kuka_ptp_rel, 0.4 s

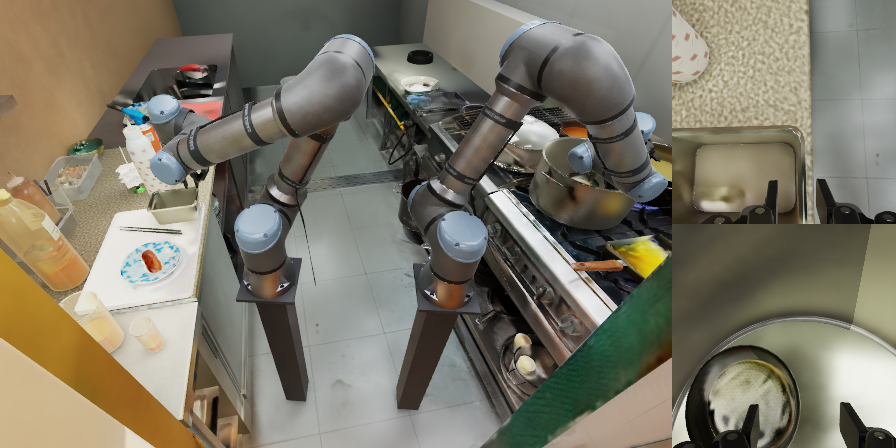R joints 18 -67 111 -158 -75 -1, 392 -803 97, 37 -29 -88, -88 -41 -23, 58. L joints -9 -64 -142 -51 76 65, 245 538 158, 27 18 -95, 26 -96 -11, 29. Camera -593 0 800, 72 7 -69, 7 -100 -2

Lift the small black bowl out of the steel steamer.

R: PTP_REL {A1 0.22, A2 1.84, A3 -0.56, A4 -1.15, A5 0.12, A6 -0.11}
R: GRIP(28.3)
L: GRIP(29.9)
